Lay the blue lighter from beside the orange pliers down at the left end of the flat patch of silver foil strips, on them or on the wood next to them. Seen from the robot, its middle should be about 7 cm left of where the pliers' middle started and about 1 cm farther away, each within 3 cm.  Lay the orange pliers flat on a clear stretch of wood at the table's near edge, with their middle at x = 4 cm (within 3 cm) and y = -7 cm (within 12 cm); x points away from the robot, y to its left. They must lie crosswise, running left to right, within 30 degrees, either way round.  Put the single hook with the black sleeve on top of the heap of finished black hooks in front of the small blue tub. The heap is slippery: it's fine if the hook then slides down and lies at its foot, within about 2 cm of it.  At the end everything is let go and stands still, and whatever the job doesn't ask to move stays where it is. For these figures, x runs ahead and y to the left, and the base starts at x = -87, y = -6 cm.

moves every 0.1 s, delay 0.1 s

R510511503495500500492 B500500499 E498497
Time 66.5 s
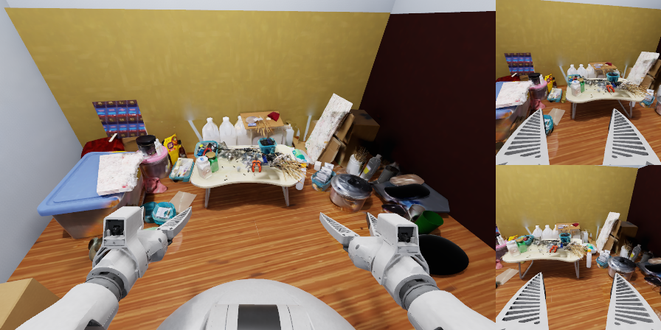C536 R569610338499537593600501501118e554584177 L445606339500535594600500500118e439582175 E500536

R520523506489500500492
R516517507491500500495
R514514508492500500494
R519520506489500500493
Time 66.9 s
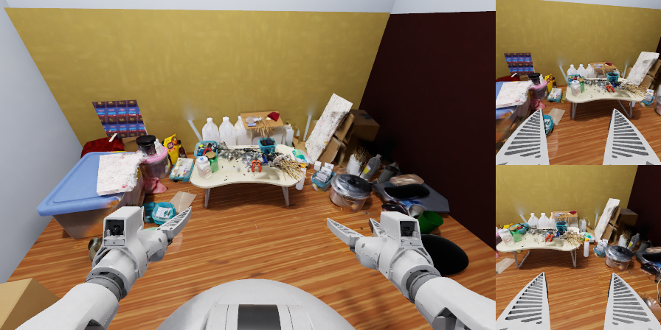C536 R576618339500549587600500500109e556592186 L445606339500535594600500500118e439582175 E500536

R519518506490500500492
R515514506492500501500
R511512504493500501494
R511511504494500500500
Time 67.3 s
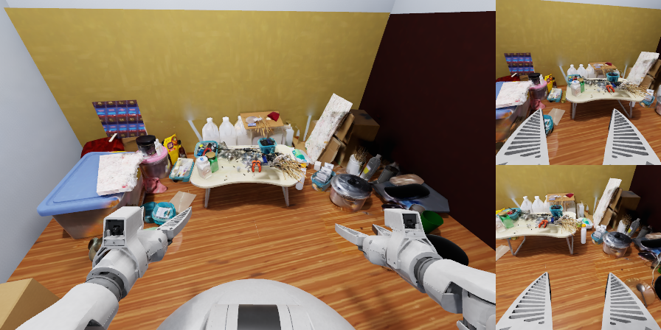C536 R583626340500560580600501499099e562601201 L445606339500535594600500500118e439582175 E500536

R510510503494500500495
R511511501493500500500
R516514500490501499493e581493521
R521517499487501498494e588487527
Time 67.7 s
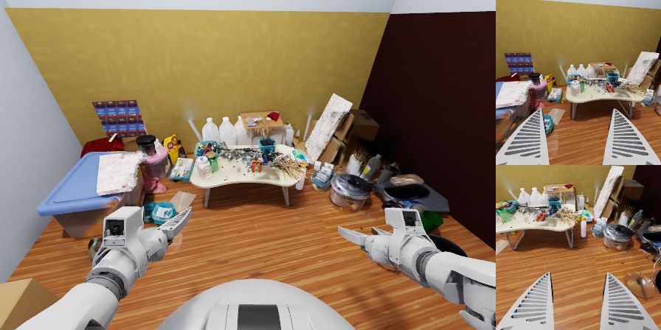C536 R585631340498565576600502500091e572603207 L445606339500535594600500500118e439582175 E500536

R528522497484502498490e588483535
R535525495481502498493e584479541
R540527493479503498489e577476546
R543528493478504497493e572471547
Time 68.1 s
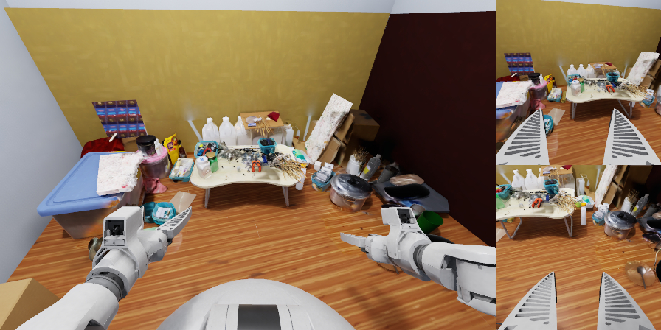C536 R588638339498575566600503500077e592599214 L445606339500535594600500500118e439582175 E500536

R542526493478504497488e567464544
R538524493479503497492e566453538
R534519495482503497487e560446533
R526516495484503497492
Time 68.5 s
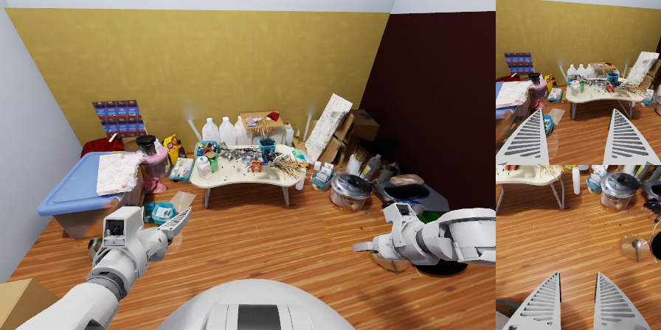C536 R597649335499590543600503496061e614587228 L445606339500535594600500500118e439582175 E500536

R517507499491502498500
R515503502492502498492e522466523
R508509496489502500492e522462527
R514503501491502498500
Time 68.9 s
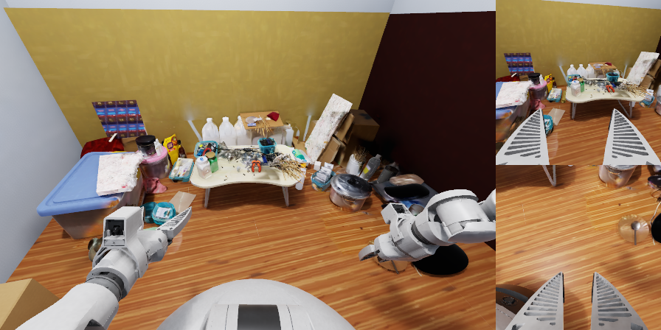C536 R601656331500597526600502494048e625574237 L445606339500535594600500500118e439582175 E500536

R512497506494502499493
R507498504493502500493e505484524
R506499502493502500500e505483523
R508492511498502499500
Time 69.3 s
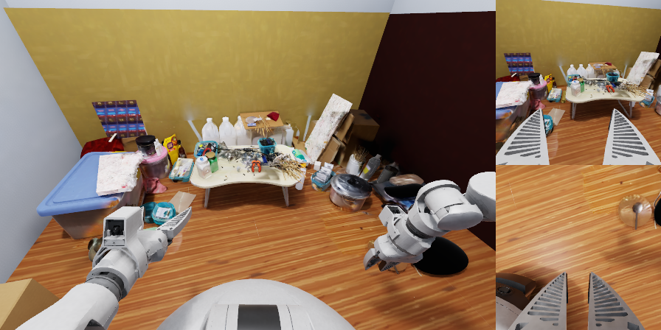C536 R603660327500599511600501492038e629566246 L445606339500535594600500500118e439582175 E500536

R505494509497502499492
R501500500494502500492
R505492509496502500500
R505491512496502500500
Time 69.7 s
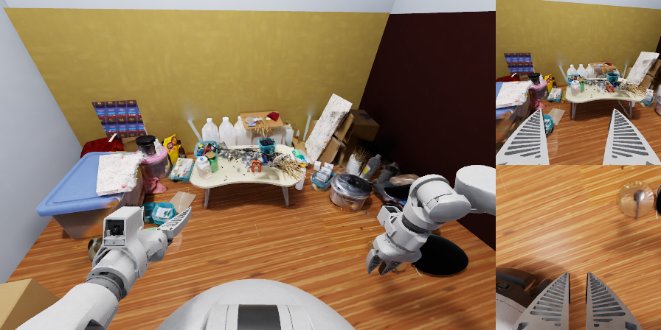C536 R603662325500600502599500490029e630562253 L445606339500535594600500500118e439582175 E500536

R503492511
R503487518503501500500
R501494507
R500498502
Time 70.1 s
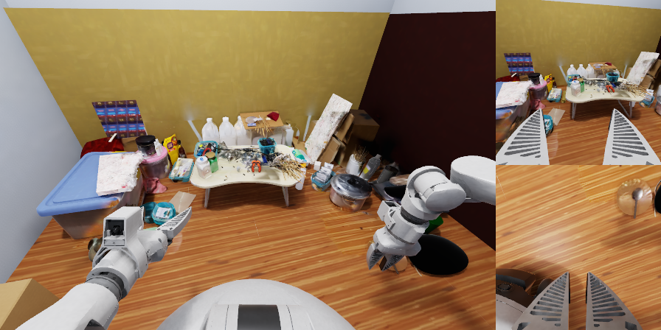C536 R605660327500600499599500488029e630559258 L445606339500535594600500500118e439582175 E500536

R500499502
R500499502
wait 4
B505500502
B510501505
B515502507
B519502509
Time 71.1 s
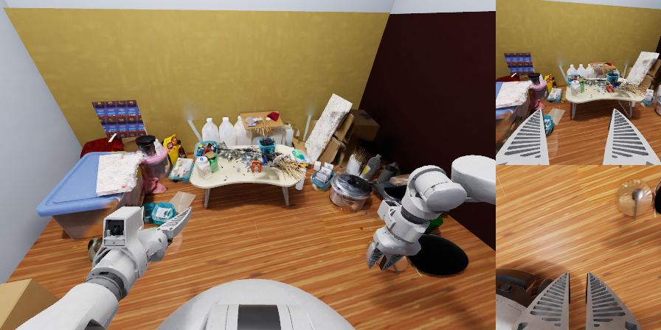C536 R604660328500600500599500488029e630559258 L445606340500535594600500500118e439582175 E500536

B521503509
B522503509
B522504509
B522504509
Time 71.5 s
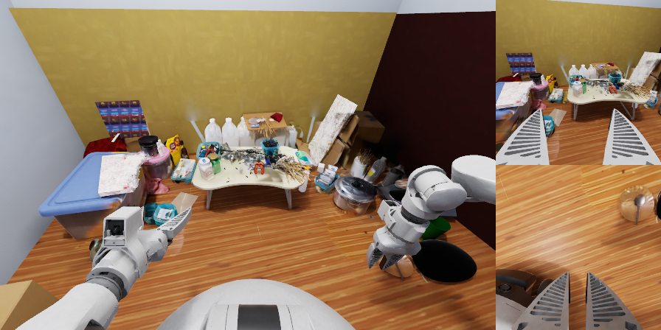C536 R600660332500600500599500487029e625560263 L441607345500535594600500500118e434583181 E500536

B522504510
B523504510
B523504510
B523504509
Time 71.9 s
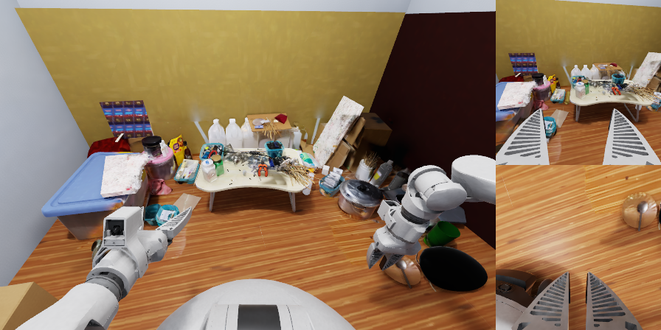C536 R603661333500600500599500488029e628560263 L444608344500535594600500500118e437583180 E500536

B523504509
B522504509
B522504509
B522504509
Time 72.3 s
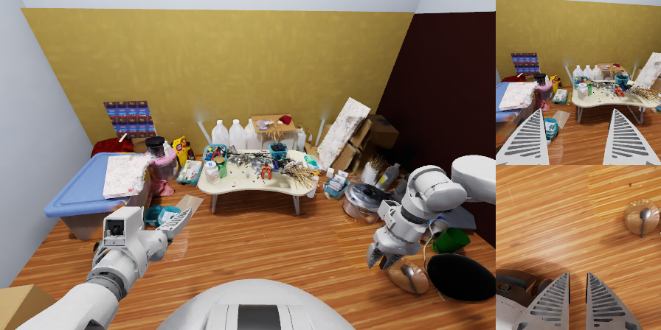C536 R603662333500600500599500487029e628561263 L444609346501535594600500499118e436584182 E500536

B523504510
B523504510
B523504510
B523504509
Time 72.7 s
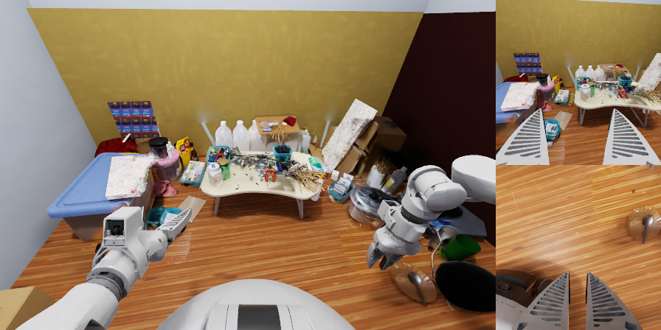C536 R604661333500600500599500488029e629560263 L445608345500535594600500500118e438583181 E500536

B523504509
B522504509
B522504509
B522504509
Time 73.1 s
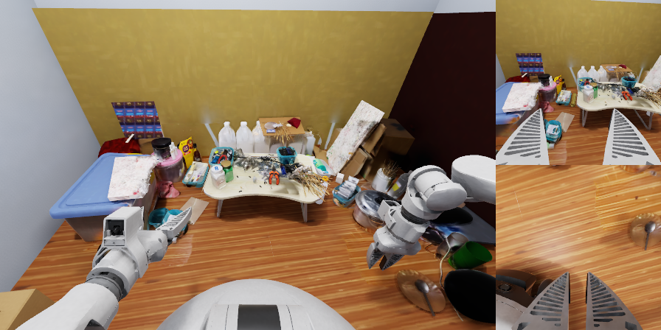C537 R604665329500600500599500488029e630564260 L445612341500535594600500500118e439587176 E500536

B523504510
B523504510
B523503510
B523503509
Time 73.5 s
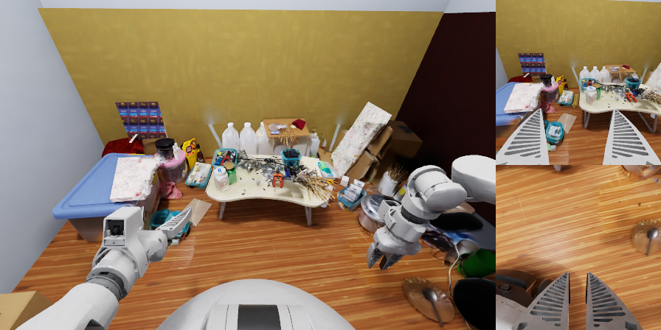C536 R604661334500600500599500487029e629560264 L445607346500535594600500500118e437583182 E500536

B523503509
B523504509
B523504509
B523504509
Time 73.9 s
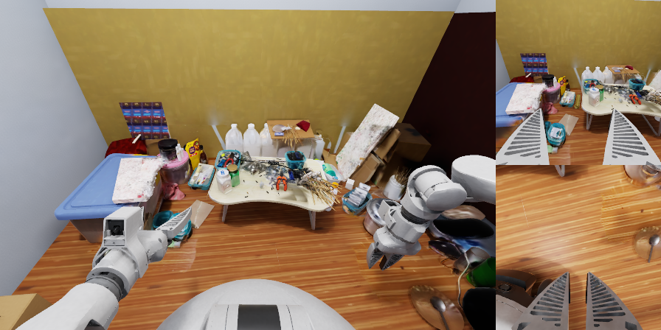C536 R604663336500600500599500488029e630562266 L445609347499535594600500501118e440585182 E500536

B522504509
B522504510
B522504510
B523504509
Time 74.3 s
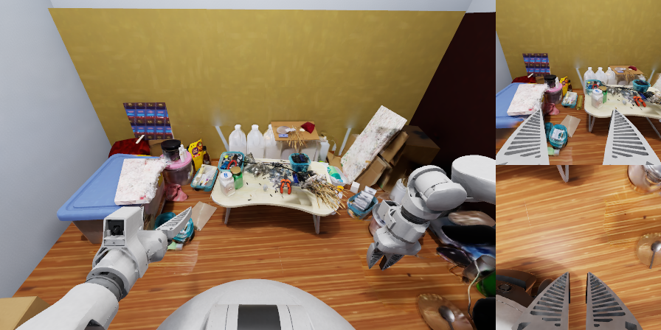C535 R604659335500600500599500488029e630558265 L445606346500535594600500500118e439581182 E500536

B523504509
B523504509
B523504509
B523503509
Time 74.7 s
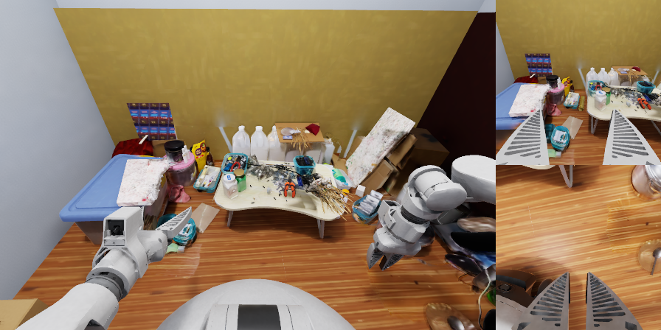C536 R603661332500600500599500487029e628560262 L444608345501535594600500499118e436583181 E500536

B523503510
B523503510
B523504510
B523504509
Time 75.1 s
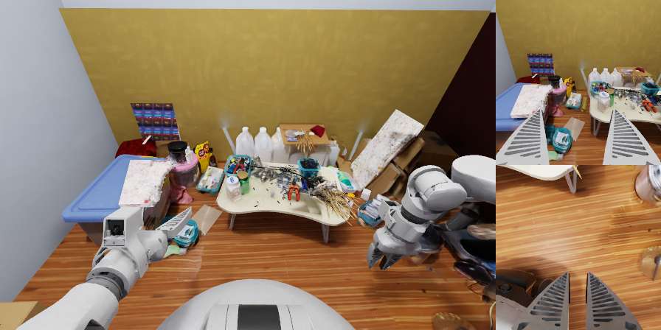C535 R601664333500600500599500488029e626563263 L442611345500535594600500500118e435586181 E500536

B523504509
B523504509
B523504509
B523503509
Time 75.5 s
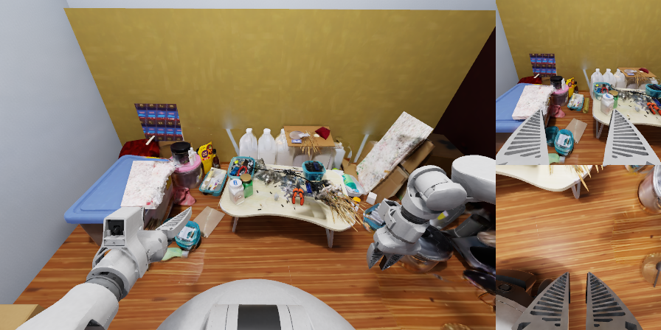C535 R602659332500600500599500487029e627558262 L443606346501535594600500499118e435581182 E500536

B523503509
B522503510
B522504510
B522504510
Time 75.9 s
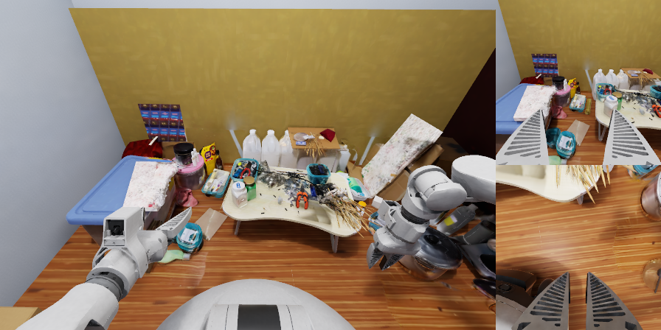C536 R602661332500600500599500488029e627560262 L443608345500535594600500500118e436583180 E500536

B523504509
B523504509
B523503509
B523503509
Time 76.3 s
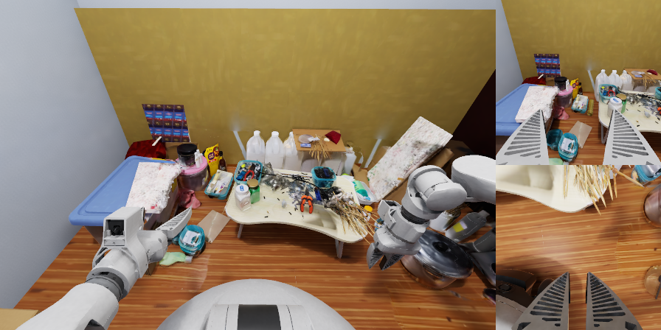C536 R603661334500600500599500488029e629560264 L444608346500535594600500500118e438583182 E500536

B523503509
B523503509
B523504509
B523504510
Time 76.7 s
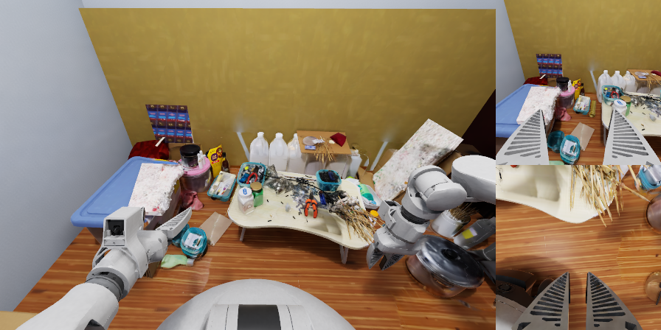C537 R603662334500600500599500487029e628561264 L443609347500535594600500500118e436584182 E500536

B523504510
B523504510
B523503509
B523503509
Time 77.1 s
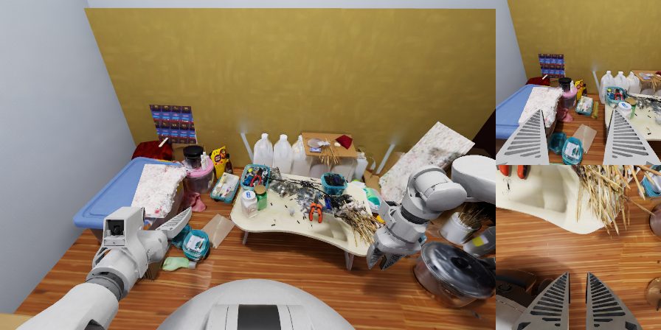C536 R603661334500600500599500488029e628560264 L444608346500535594600500500118e437583182 E500536

B523503509
B523503509
B523503509
B523503509
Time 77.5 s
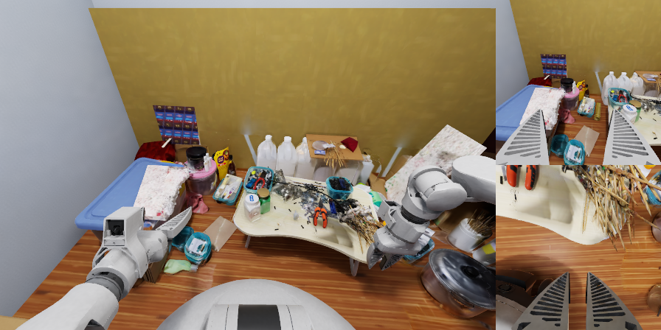C536 R600660332500600500599500486029e624559262 L441607348502535594600500498118e431582184 E500536

B523504510
B523504510
B523504510
B523503509
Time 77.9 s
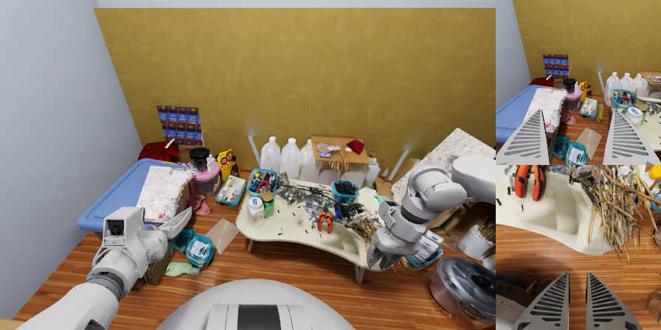C536 R603663334500600500599500488029e628562264 L444610346500535594600500500118e437585182 E500536

B523503509
B523503509
B523503509
B523503509
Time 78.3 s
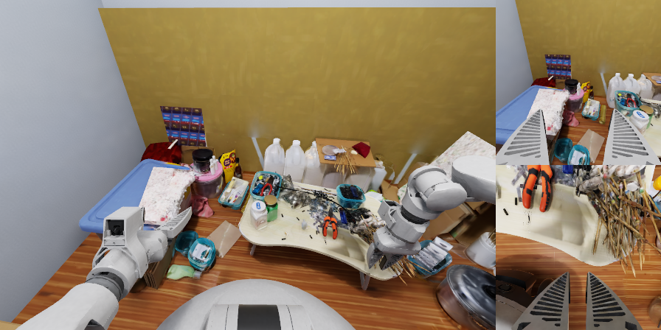C536 R604660333500600500599500487029e629559263 L445607346500535594600500500118e438582181 E500536

B523503509
B523503510
B523504510
B523504510
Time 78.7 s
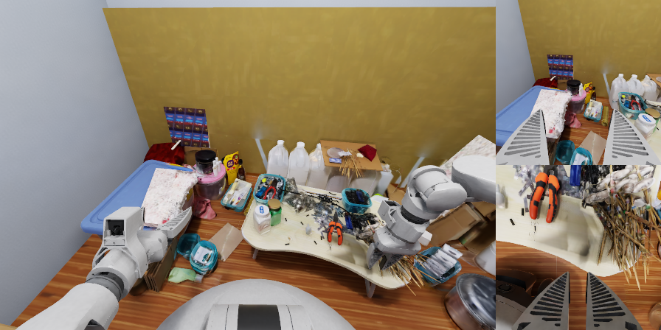C536 R607663334500600500599500488029e632562264 L448610346500535594600500500118e441585181 E500536

B523504509
B523503509
B523503509
B523503509
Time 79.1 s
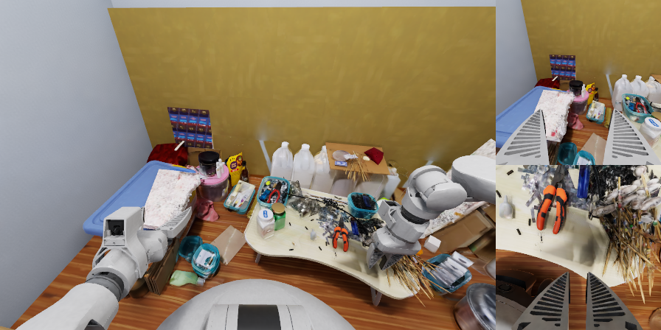C536 R602664330500600500599500488029e627563260 L443611342500535594600500500118e436586177 E500536

B523503510
B523503510
B523503510
B523503509
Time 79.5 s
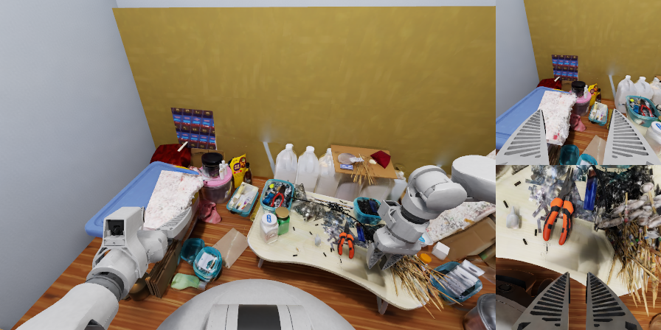C536 R601657331500600500599500487029e626557261 L442604344501535594600500499118e434580180 E500536

B522503509
B522503509
B518503507
B513502504
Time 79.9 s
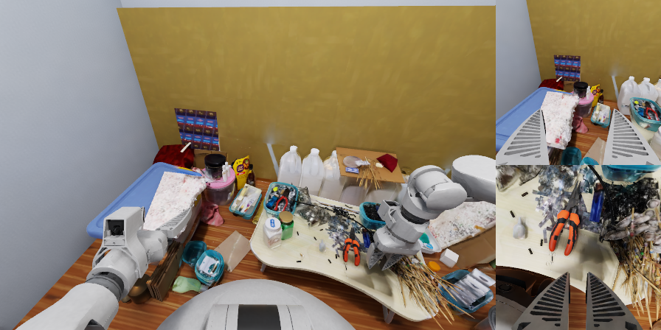C536 R602661333500600500599500487029e627560262 L443608346501535594600500499118e434583182 E500536

B508501502
B505501501
hold
hold
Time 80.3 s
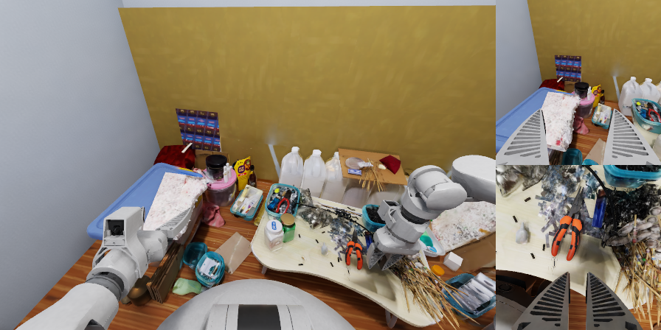C536 R602661333500600500599500487029e627560262 L443608346501535594600500499118e435583182 E500536

hold
R495502501500507500496
R490504502500515500500
R488502507501519500493
R490496516503520499500
R489496517503519499494
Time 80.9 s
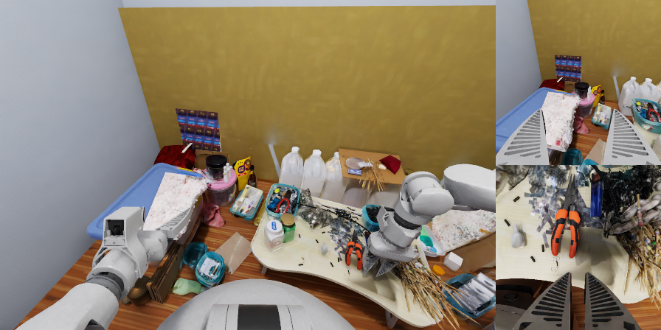C536 R598665330500600497595499468022e628556262 L443608346501535594600500499118e435583182 E500536

R488493520504519500500
R487495517503519500493
R487500511501519500500
R486498514502519500495
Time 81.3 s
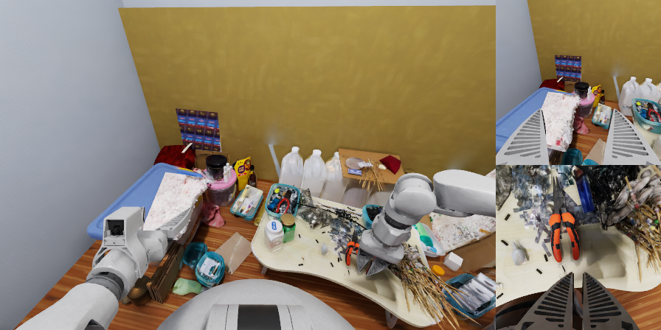C536 R594666332500600498582499443013e629551264 L443608346501535594600500499118e435583182 E500536

R486500511502519500500
R491500506501511500500
R492502502500509500500
R491504500499511500500
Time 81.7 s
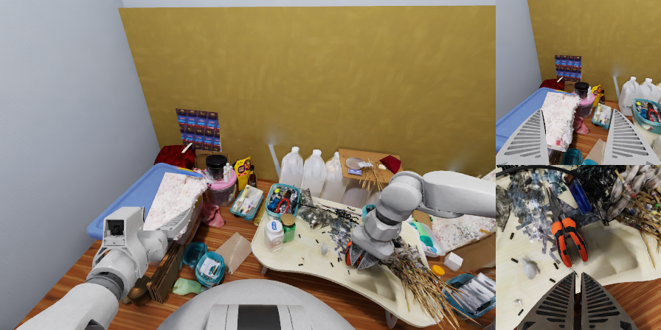C536 R590666336500600501568501427009e628550266 L443608346501535594600500499118e435583182 E500536

R490504499499512500500
R493502499499507500500
R494502498499505500495e499494507
R494503499499507500495e499494507
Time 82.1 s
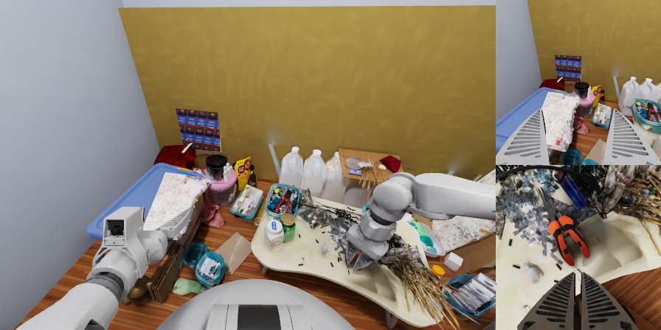C536 R588668336500600499558499419007e628550268 L443608346501535594600500499118e435583182 E500536

R492498508502508500500
R492500504501508500500
R493503499499507501500
R495503498499503501500
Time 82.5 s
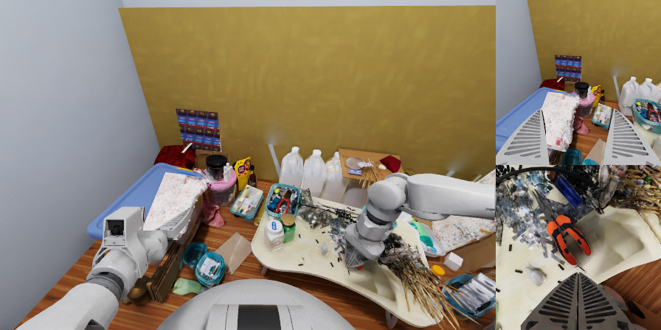C536 R586668337500600501549500413000e627549270 L443608346501535594600500499118e435583182 E500536

R498503498
R499502497
R499502497
R499502497
R499502497
R499501498
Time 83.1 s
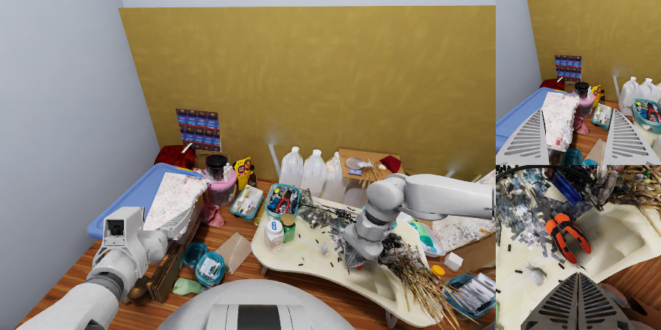C536 R585668337500600500548500412000e627549271 L443608346501535594600500499118e435583182 E500536

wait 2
R502505501
R505508502
R506509502
R505508501
